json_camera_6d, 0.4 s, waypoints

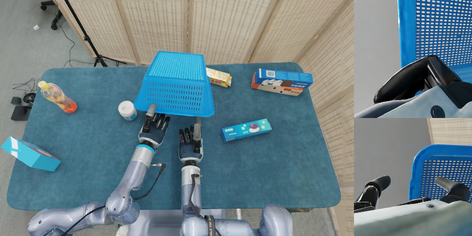R 65 11 612, 6 -91 -42, 12 -41 90, 69, tips 11 88 126, 3 144 142, -6 84 87, -22 83 79, -40 84 73. L -73 -47 609, 11 -94 -31, 5 -30 95, 1, tips -11 103 102, 3 114 133, 14 80 94, 26 83 71, 44 81 67. Camera 846, -3 -39 -92
{"right": {"position": [0.065, 0.011, 0.612], "rotation": [0.990, 0.109, -0.087, 0.124, -0.409, 0.904], "gripper": 0.069, "thumb": [0.011, 0.088, 0.126], "index": [0.003, 0.144, 0.142], "middle": [-0.006, 0.084, 0.087], "ring": [-0.022, 0.083, 0.079], "little": [-0.040, 0.084, 0.073]}, "left": {"position": [-0.073, -0.047, 0.609], "rotation": [0.992, 0.123, -0.015, 0.052, -0.304, 0.951], "gripper": 0.001, "thumb": [-0.011, 0.103, 0.102], "index": [0.003, 0.114, 0.133], "middle": [0.014, 0.080, 0.094], "ring": [0.026, 0.083, 0.071], "little": [0.044, 0.081, 0.067]}}

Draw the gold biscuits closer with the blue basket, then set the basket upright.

{"right": {"position": [0.056, 0.002, 0.610], "rotation": [0.990, 0.114, -0.082, 0.122, -0.412, 0.903], "gripper": 0.069, "thumb": [0.011, 0.088, 0.126], "index": [0.003, 0.144, 0.142], "middle": [-0.006, 0.084, 0.087], "ring": [-0.022, 0.083, 0.079], "little": [-0.040, 0.084, 0.073]}, "left": {"position": [-0.073, -0.049, 0.606], "rotation": [0.992, 0.126, 0.000, 0.040, -0.319, 0.947], "gripper": 0.000, "thumb": [-0.011, 0.103, 0.103], "index": [0.003, 0.114, 0.133], "middle": [0.014, 0.080, 0.094], "ring": [0.026, 0.083, 0.071], "little": [0.044, 0.081, 0.067]}}
